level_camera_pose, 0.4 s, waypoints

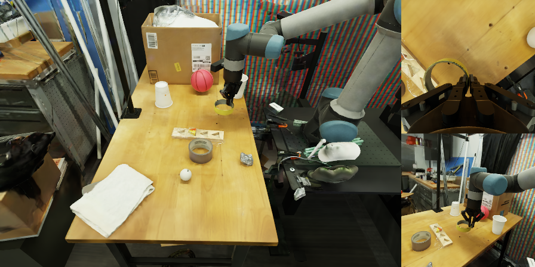R 124 526 805, -1 100 1, 68 0 74, 5. Camera 627, 0 66 75, 100 0 0
R531632451499600501568500574005

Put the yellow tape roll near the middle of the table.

R501644471500600500567500574000
